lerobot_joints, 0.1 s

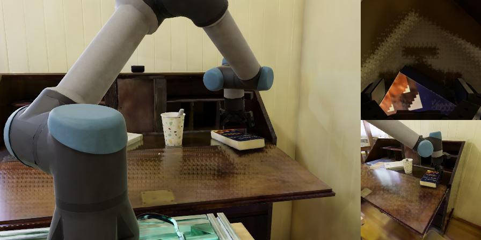R joints -228 -47 79 -132 -90 -3, 608 -480 15, 12 -12 -99, -71 -70 0, 85. Camera -480 -62 280, 97 -17 -18, -18 -98 0
{"j1.pos": -228.4, "j2.pos": -46.6, "j3.pos": 79.2, "j4.pos": -132.5, "j5.pos": -89.6, "j6.pos": -3.0, "grip.pos": 100}

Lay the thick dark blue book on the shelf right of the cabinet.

{"j1.pos": -229.3, "j2.pos": -48.7, "j3.pos": 82.8, "j4.pos": -133.9, "j5.pos": -89.4, "j6.pos": -4.0, "grip.pos": 100}
